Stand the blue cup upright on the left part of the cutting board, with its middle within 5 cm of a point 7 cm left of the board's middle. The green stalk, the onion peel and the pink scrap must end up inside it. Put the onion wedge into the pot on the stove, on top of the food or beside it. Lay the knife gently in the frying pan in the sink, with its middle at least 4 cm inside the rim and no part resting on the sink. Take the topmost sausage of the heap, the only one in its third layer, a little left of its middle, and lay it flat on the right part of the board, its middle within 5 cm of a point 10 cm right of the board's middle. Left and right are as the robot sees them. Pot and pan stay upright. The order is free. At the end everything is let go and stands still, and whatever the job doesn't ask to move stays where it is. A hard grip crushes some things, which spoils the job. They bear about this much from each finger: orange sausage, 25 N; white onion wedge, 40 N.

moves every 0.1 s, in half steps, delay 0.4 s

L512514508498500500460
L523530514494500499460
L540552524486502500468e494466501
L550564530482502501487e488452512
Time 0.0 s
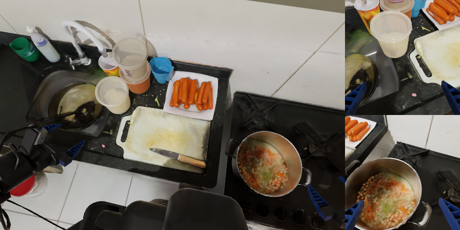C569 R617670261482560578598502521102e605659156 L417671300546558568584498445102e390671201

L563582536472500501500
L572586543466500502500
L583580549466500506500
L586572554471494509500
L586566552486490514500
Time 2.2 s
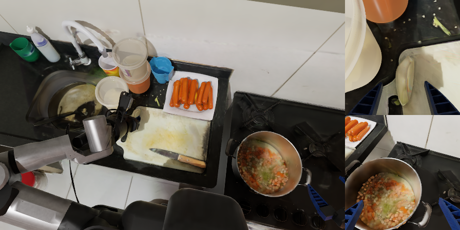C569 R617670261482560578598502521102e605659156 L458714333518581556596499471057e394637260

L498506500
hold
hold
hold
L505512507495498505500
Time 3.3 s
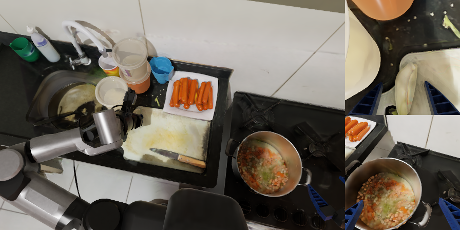C569 R617670261482560578598502521102e605659156 L459719336511585552597501477057e396647268

L500498502500500500461
L500498502500500500475
L500500502500500500494
L500500502500500500494
L500500500500500500494
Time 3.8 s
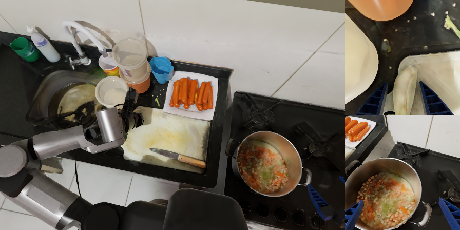C569 R617670261482560578598502521102e605659156 L460721337511585552597502477034e398646270

L500500500500500500505
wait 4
L509480494500502500500
L516462489498506502500
L546454472495524505500
L570456456491540508500
L584468447491552508500e525468518
L584478447491558506500e530466519
L577486449491560506500
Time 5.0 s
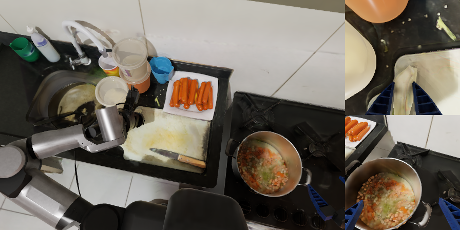C569 R617670261482560578598502521102e605659156 L462716335512586549596503473024e399644271

L573488453492560501500
L573490453494560499500
L572492456495560497500e525486518
L574492455499560492500e525486516
L570492456500558490500
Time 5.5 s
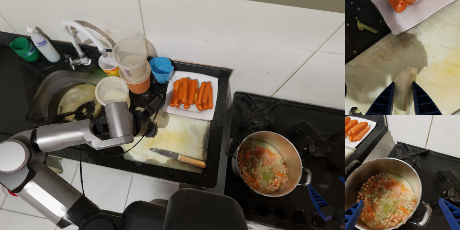C569 R617670261482560578598502521102e605659156 L483711322527591531570503429023e405639275

L578502467502558488500
L586510481502556486500
L562536496502544488500
L537556506502534488500e522530525
L513558506499516494500e512518512
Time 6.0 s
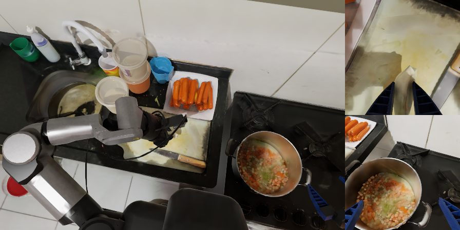C569 R617670261482560578598502521102e605659156 L503709310544590509520500402023e411639281

L500546502
L500522500500500500522
L498508498500500500522
L500502498500500500514
hold
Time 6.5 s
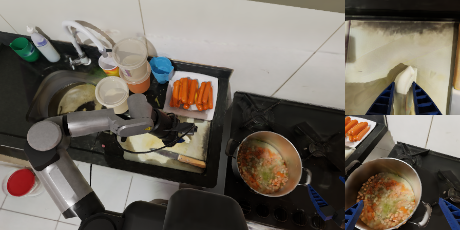C569 R617670261482560578598502521102e605659156 L515718309553585496489502401023e417645287

hold
hold
hold
hold
hold
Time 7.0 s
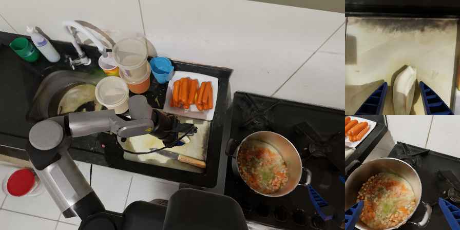C569 R617670261482560578598502521102e605659156 L515720309553585496490502401044e418645287

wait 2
L494480499
L488458498500502502500
L488430488506510511500
L489418473508516521500
L500428441509524529500
L510448415510528535500
L514482414507526531500e574444508
L514508429506522523500e570456506
L509534458503512516500
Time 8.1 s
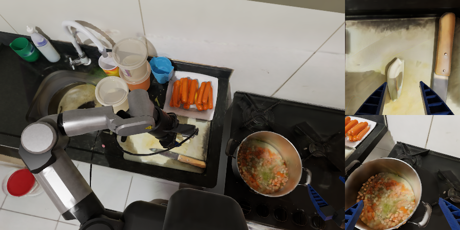C569 R617670261482560578598502521102e605659156 L511708304541591494482502402044e420639287

L510542478501508508500
L505526493
L499508496
hold
hold
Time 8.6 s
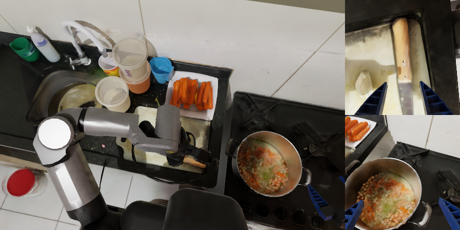C569 R617670261482560578598502521102e605659156 L514708287520598493465501406044e434629289

L504516501
L509530503
L508538499
L508538499
L506532497
L504526497
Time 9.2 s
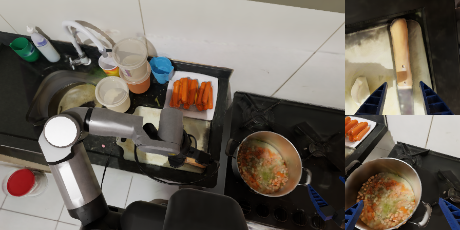C569 R617670261482560578598502521102e605659156 L515712287519598493464501407044e437631290

L504518497
L502512498
L502506498498500500460
L500502500498500500460
L500500500500500500471
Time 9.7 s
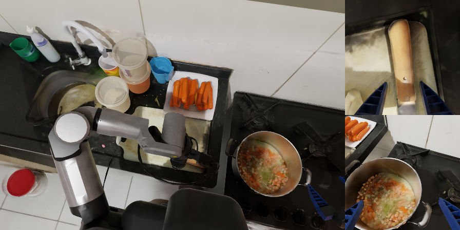C569 R617670261482560578598502521102e605659156 L517720287519598493464500407044e439634292

L500500500500500500477
L500500500500500500477
L500500500500500500477
hold
hold
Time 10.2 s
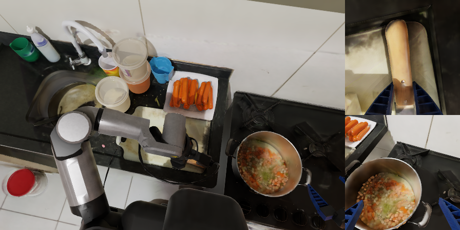C569 R617670261482560578598502521102e605659156 L517721286519598492464500407025e440635293

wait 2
R482508511498496498460 L490480504
R464514524495494497460 L479462508
R434526542493486493473 L447456523
R415534551490480491491e524456522 L418460532
R397542560486472488500e540442544 L391472541502496500490
R389546563484466487500 L382482544504494497490
R383544562486460488500 L374490546503492495490
